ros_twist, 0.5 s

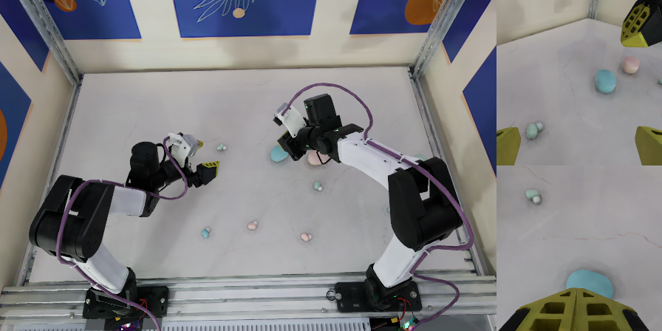R 395 -94 114, 47 52 -71, 75 -66 2, 0. L 351 108 119, 56 -80 -24, -80 -59 9, 76. Camera -179 -1 959, 51 0 -86, -2 -100 -2

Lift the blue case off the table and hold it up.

right_twist: {linear: {x: 0.002, y: -0.023, z: -0.052}, angular: {x: 0.02, y: 0.05, z: -0.42}}
right_gripper: {position: 0.074}
left_twist: {linear: {x: 0.000, y: 0.000, z: 0.000}, angular: {x: 0.00, y: 0.00, z: 0.00}}
left_gripper: {position: 0.075}
